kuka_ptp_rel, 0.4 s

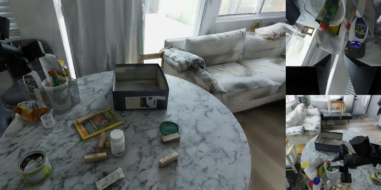R joints 30 102 91 -24 -4 155, 447 276 260, 67 48 -56, -71 63 -31, 28. Camera 136 -510 565, 69 46 -56, 57 -82 2

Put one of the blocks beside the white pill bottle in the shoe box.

PTP_REL {A1 -1.33, A2 1.84, A3 1.93, A4 -2.39, A5 0.56, A6 -7.67}
GRIP(27.8)
